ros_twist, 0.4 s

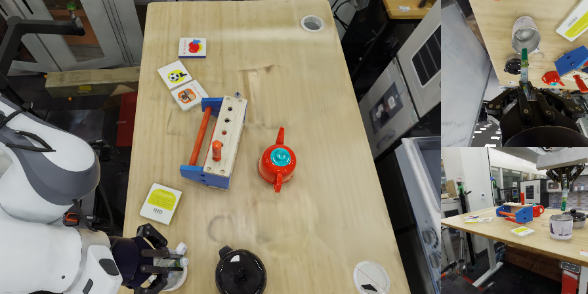R 508 -328 221, 62 1 -78, -2 100 0, 19. Camera 588 -392 848, 3 45 -89, 100 -6 1

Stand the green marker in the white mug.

twist: {linear: {x: -0.021, y: -0.002, z: -0.107}, angular: {x: 0.00, y: 0.00, z: 0.00}}
gripper: {position: 0.000}
